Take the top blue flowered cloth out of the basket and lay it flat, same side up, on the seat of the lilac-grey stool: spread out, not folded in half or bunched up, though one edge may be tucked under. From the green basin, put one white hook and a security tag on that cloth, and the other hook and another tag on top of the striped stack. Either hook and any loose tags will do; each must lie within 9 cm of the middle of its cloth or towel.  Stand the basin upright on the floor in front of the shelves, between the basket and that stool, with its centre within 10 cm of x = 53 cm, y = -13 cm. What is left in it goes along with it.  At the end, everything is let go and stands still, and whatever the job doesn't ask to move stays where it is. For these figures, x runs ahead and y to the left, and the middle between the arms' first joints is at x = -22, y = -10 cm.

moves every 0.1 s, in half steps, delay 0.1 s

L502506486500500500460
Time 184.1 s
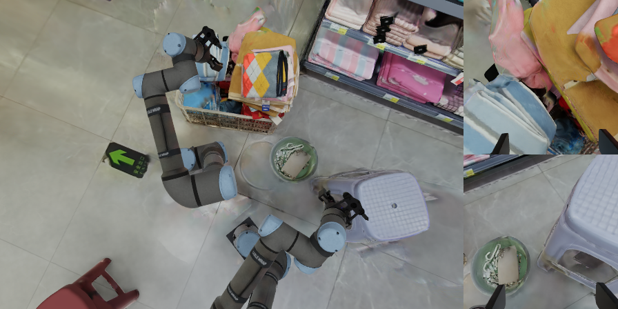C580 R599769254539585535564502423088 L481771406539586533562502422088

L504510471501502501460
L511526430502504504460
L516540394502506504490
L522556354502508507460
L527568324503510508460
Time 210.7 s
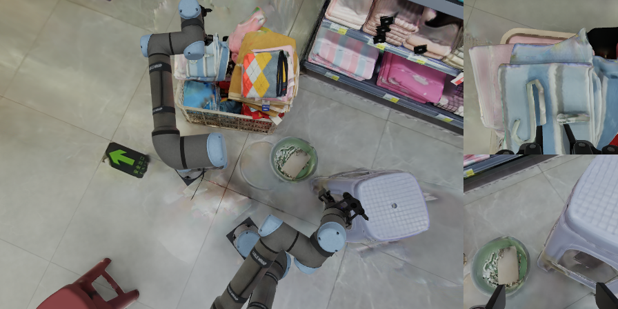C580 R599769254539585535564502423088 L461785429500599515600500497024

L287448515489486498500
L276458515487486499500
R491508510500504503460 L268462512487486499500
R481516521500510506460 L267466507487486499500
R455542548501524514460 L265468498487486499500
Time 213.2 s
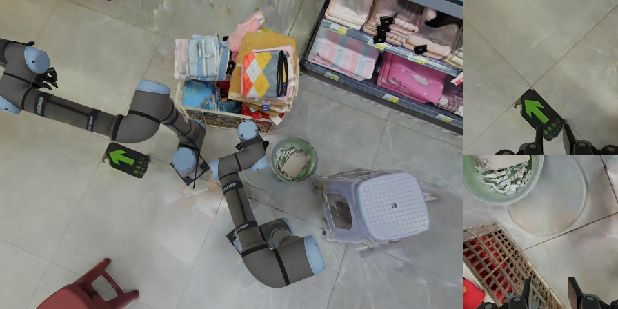C580 R517823326506599509429511430040 L310768373500600500590500544024

R281534600491602513500 L415508279500478500500
R295536618489598512500 L424508275500478500500
R309538635488594511500 L429510272501478499500
R346542663488572508500 L436510283501478499500
R376544686486550507500 L440510293500480500500
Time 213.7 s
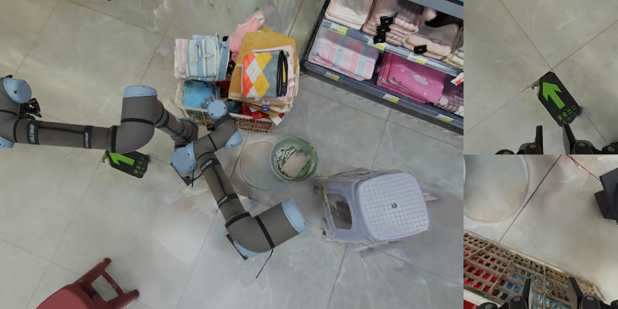C580 R483829345502600501402502479040 L296769337500600500584500555024

R416550704486530504500 L454506331500484500500
R445554716485518502500 L463506366500488500500
R472578689487512502500 L476504412500492500500
R489602661489508501500 L485502447
R501626608492504501500 L491502471
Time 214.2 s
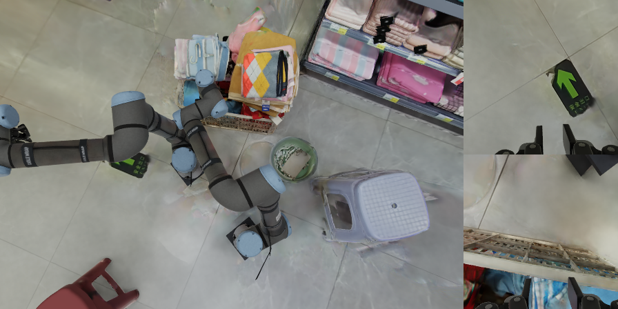C580 R470836374499600494400499497040 L289770313500600500579500561024

R507642568 L496502486
R509630535 L497502492
R508612518 L498502496
R507580507
R504550501
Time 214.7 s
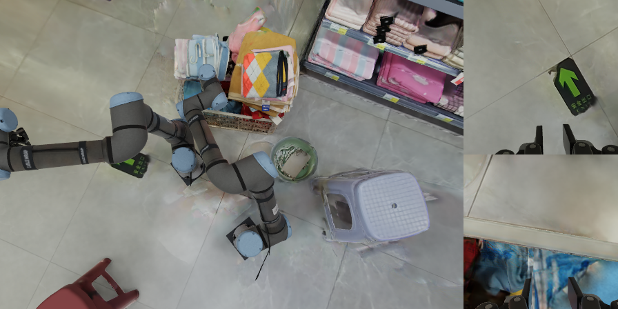C580 R470855385499600491400499498040 L288770311500600500579500562024

R503528500
R503516500
R503510500
R501506499
R501504499
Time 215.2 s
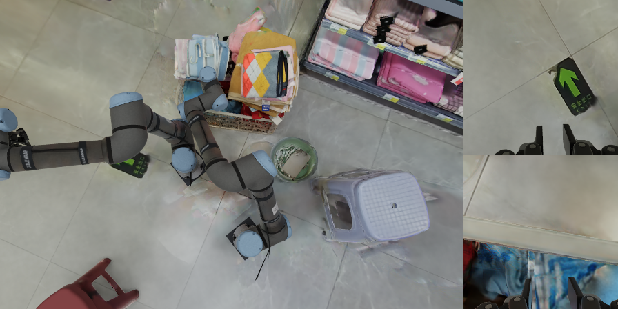C580 R471859385499600491400499498040 L288770310500600500579500562024

hold
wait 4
R503514497
R507528493
R509548490
R511564488
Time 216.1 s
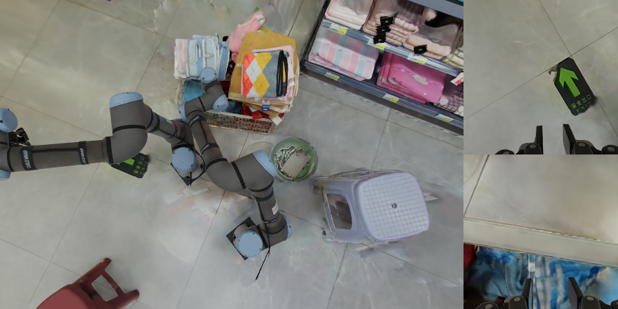C580 R471861385499600491400499498040 L288770310500600500579500562024

R509568490
R507564493
R504548496
R501532499
R500518500500500500461
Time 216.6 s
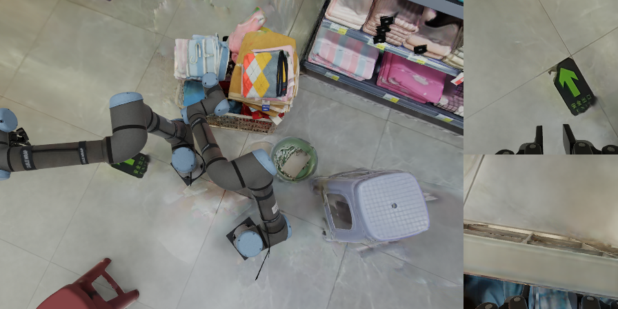C580 R472870383499600491400499498040 L288770311500600500579500562024

R500508500500500500461
R500504500500500500461
hold
R500502500500500500472
R500500500500500500486
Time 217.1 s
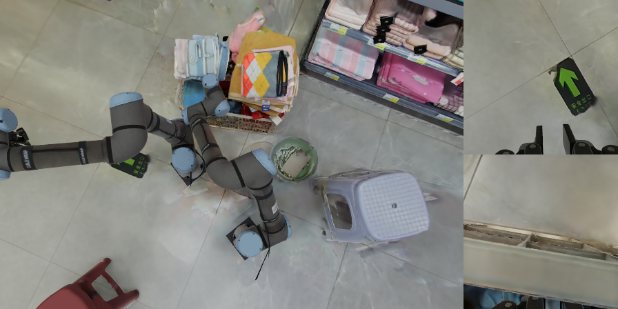C580 R472872383499600491400499498012 L288770311500600500579500562024

R500500500500500500492
R500500500500500500492
R500500500500500500492
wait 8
R499484501
R497468503
R495426506
R491386510
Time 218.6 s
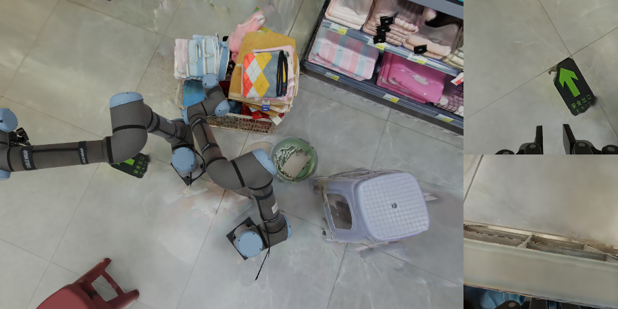C580 R472871383499600490400499498009 L288770311500600500579500562024

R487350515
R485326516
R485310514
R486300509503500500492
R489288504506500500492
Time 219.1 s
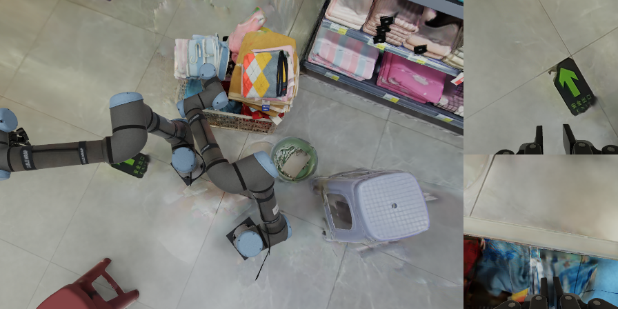C580 R471850385499600490400499498009 L288770311500600500579500562024

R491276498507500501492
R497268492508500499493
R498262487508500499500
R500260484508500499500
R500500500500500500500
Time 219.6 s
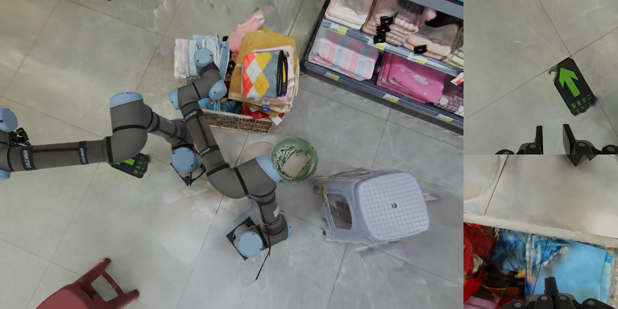C580 R470818385499600493400499498001 L288770311500600500579500562024

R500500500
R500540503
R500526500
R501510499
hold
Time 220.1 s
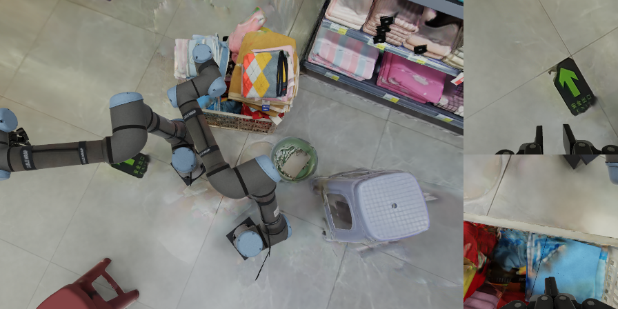C580 R470814385499600493400499498001 L288770311500600500579500562024

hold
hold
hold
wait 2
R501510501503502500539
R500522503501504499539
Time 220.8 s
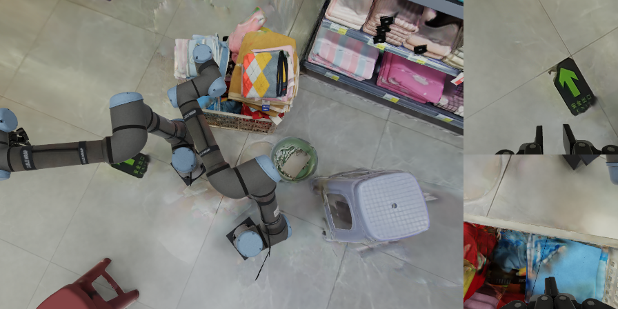C580 R470815385499600493400499498001 L288770311500600500579500562024

R500558503500508500539
R500590503499512499539
R501632501497516500528
R501666501496520499513
R506688500496516499500
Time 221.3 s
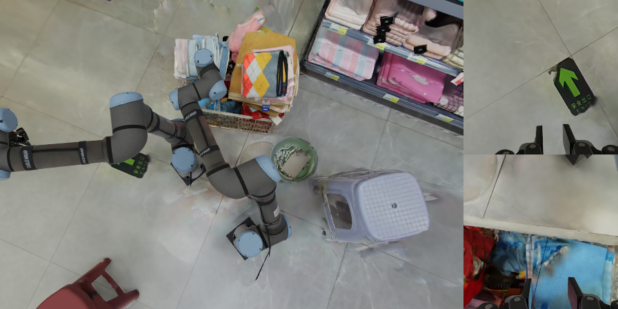C580 R470824385499600493400499502040 L288770311500600500579500562024

R508698497497512500500
R518686495497506500500
R525670493
R528636493
R525604493
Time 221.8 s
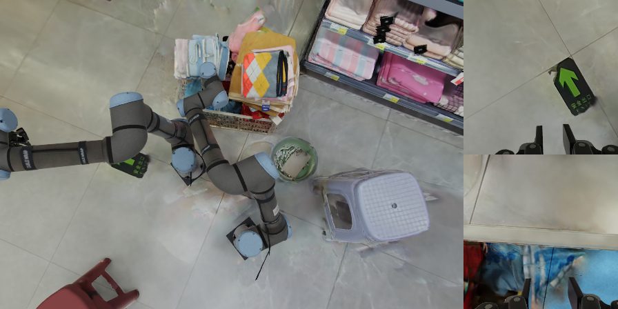C580 R472852385499600491400499508040 L288770311500600500579500562024

R518568495
R511542496
R507524498
R503512500
R503506500
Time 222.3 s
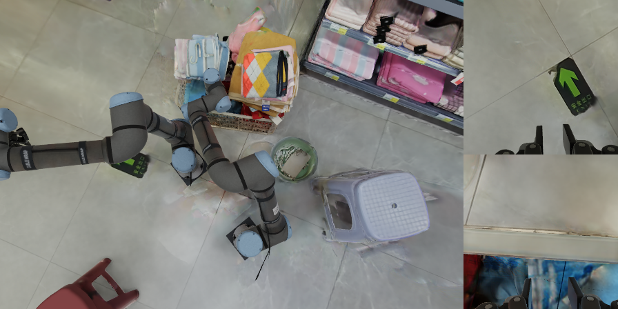C580 R474862384499600491400499508040 L288770311500600500579500562024

hold
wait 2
R497496500
R497496500
R497496500
R499496501
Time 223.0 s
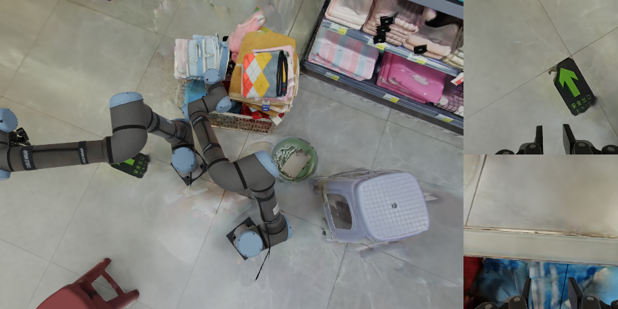C580 R475863384499600491400500508040 L288770311500600500579500562024

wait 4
R504512496
R511524491503502500500
R512538489
R515550486
R512550489
R511550494
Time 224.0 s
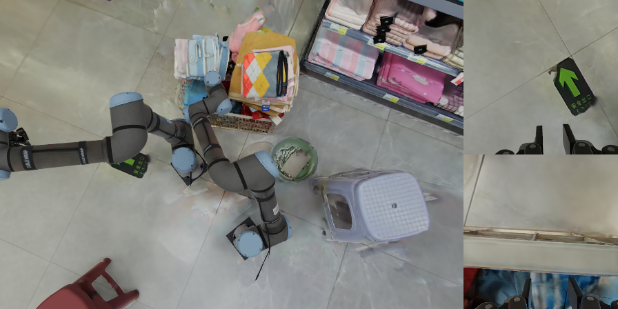C580 R475866383499600492400499508040 L288770311500600500579500562024

R508538497
R507530498
R505520497499500499461
R505514497499500499461
R505510497499500499461
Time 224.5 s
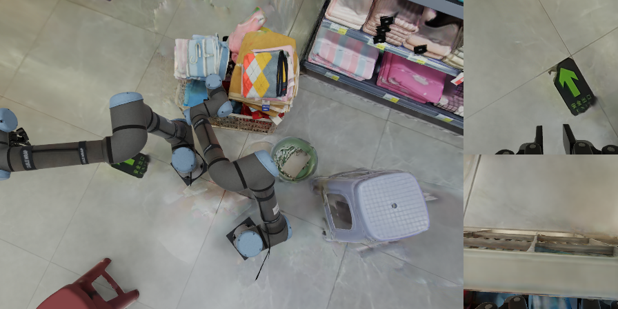C580 R476870383499600492400499509040 L288770311500600500579500562024

R504506498
R503504500500500500472
R503502500500500500486
hold
hold
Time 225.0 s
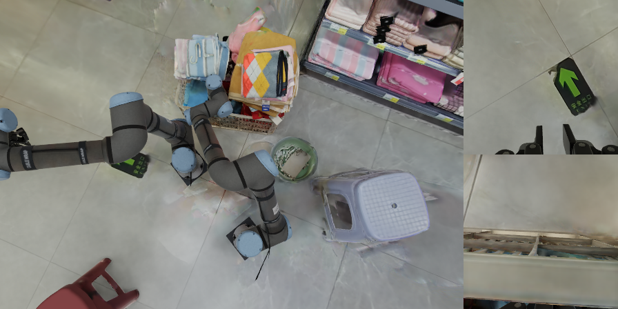C580 R476872382499600492400500509001 L288770311500600500579500562024

hold
hold
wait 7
R497486500
R497474500
R485448508500500500539
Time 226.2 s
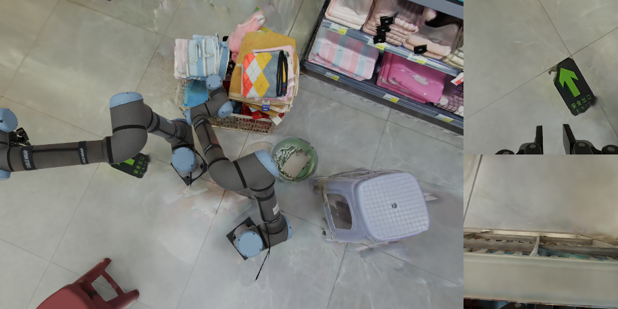C580 R477872382499600492400500509001 L288770311500600500579500562024

R471426515500500500539
R467426516500500500539
R465430515500500500539
R474450512500500500528
R482468508500500500513
